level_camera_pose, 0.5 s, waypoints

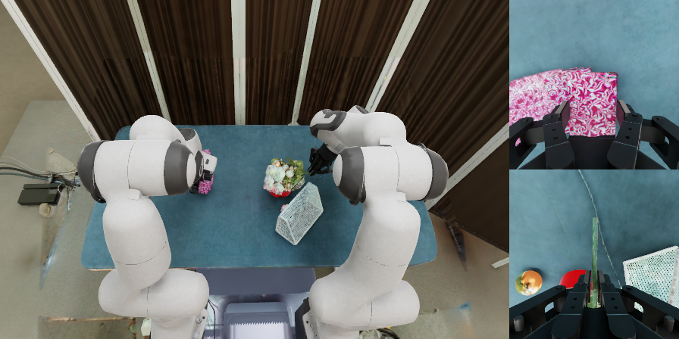R 260 1033 681, -38 92 -13, 41 4 -91, 8. L -202 1087 639, 1 100 1, -18 1 -98, 53. Camera 1131, 2 83 55, 100 -3 0
R565758420462592487541504409008 L450772410501600501482501402053

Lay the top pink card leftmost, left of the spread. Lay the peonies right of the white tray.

R589757431460591506485500401000 L410773399501600500492500400054
